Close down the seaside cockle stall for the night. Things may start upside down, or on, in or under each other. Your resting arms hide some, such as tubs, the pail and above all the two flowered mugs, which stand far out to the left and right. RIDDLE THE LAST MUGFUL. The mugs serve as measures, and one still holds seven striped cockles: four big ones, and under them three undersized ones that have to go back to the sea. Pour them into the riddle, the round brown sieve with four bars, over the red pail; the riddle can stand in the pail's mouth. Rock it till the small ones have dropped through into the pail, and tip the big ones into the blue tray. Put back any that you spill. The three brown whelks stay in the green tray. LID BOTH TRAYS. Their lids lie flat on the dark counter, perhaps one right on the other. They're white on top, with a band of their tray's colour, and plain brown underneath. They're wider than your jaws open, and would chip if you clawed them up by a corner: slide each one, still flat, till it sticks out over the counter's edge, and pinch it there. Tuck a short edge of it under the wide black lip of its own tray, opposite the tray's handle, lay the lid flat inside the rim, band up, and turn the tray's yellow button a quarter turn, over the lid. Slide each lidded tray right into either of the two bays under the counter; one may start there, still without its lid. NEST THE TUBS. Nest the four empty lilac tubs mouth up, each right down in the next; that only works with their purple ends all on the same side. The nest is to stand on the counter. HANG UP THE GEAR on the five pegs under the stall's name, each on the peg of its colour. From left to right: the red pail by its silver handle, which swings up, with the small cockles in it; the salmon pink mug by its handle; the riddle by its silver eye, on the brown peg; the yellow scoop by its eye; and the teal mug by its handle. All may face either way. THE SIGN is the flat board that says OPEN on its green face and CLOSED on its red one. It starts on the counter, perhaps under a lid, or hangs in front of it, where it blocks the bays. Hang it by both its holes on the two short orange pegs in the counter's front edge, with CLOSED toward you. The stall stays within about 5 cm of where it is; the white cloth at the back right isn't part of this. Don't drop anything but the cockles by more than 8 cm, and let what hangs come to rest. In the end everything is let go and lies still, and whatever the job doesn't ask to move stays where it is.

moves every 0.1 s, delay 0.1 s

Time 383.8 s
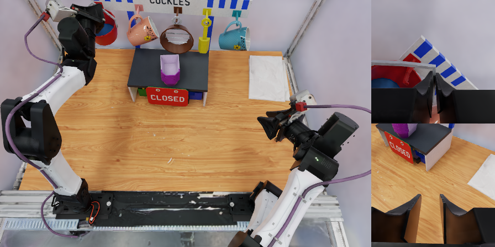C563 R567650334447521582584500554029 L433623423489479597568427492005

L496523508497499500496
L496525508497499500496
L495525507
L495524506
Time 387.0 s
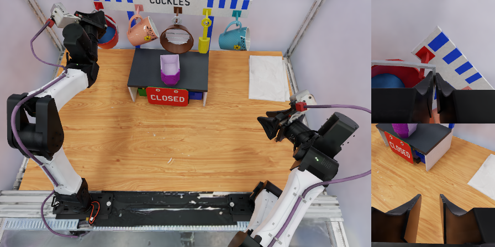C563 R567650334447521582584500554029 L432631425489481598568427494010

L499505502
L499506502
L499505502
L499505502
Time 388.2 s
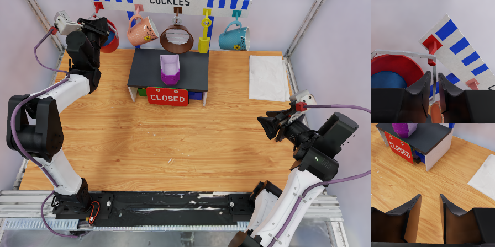C563 R567650334447521582584500554029 L432639421488485598568427497014

L513495441499506507500
L511498433494513518500
L507504430489520527500
L501510430485524533500
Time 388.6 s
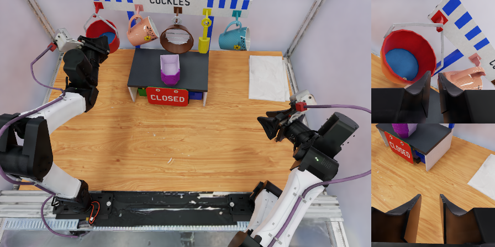C563 R567650334447521582584500554029 L434643404494491599573432499014

L496517431482526537500
L495523432481526537500
L497529430479527538500
L497527433480526536500
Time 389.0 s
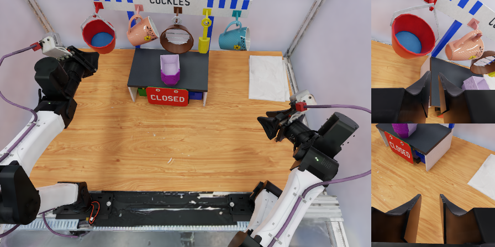C563 R567650334447521582584500554029 L430642385513504599589456490014

L496523435482524534500
L496508451489518526500
L496490464497513520500
L499485478501509513500
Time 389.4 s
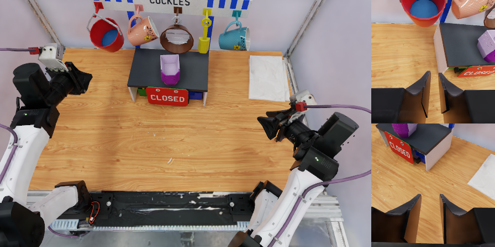C563 R567650334447521582584500554029 L427648369525526593596480480014

L502486487502506508500
L503488492502505504500
L504488494502504503500
L504486495503504502500
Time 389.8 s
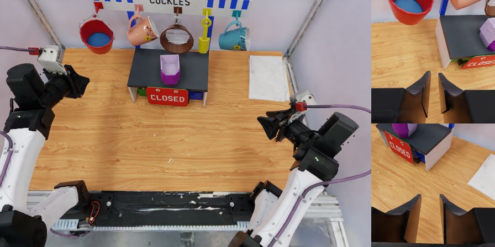C563 R567650334447521582584500554029 L426648366527529592596487476014

L503485495503503502500
L503486496503502501500
L502490497503501501500
L501495498
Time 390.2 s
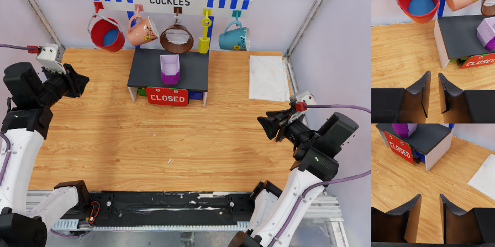C563 R567650334447521582584500554029 L427645365528528592596489474014

hold
hold
hold
hold
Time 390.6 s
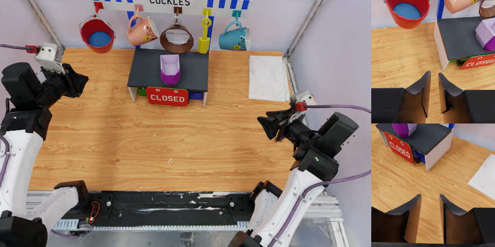C563 R567650334447521582584500554029 L427644365528527592596490473014

hold
hold
hold
hold
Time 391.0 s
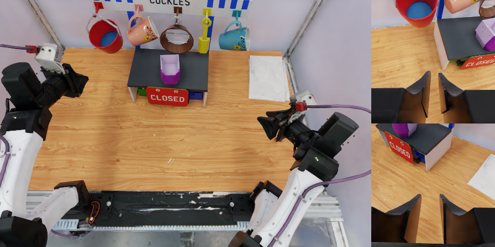C563 R567650334447521582584500554029 L427644365528527592596490473014

hold
hold
hold
hold
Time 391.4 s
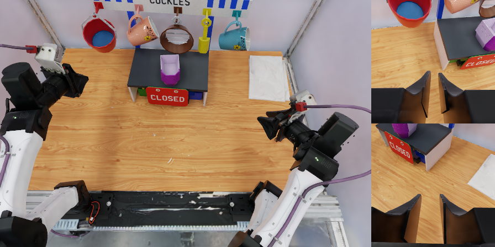C563 R567650334447521582584500554029 L427644365528527592596490473014

hold
hold
hold
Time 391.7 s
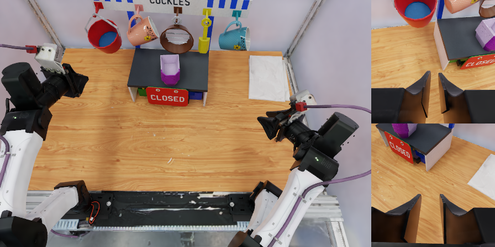C563 R567650334447521582584500554029 L427644365528527592596490473014

hold
hold
hold
hold
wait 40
done
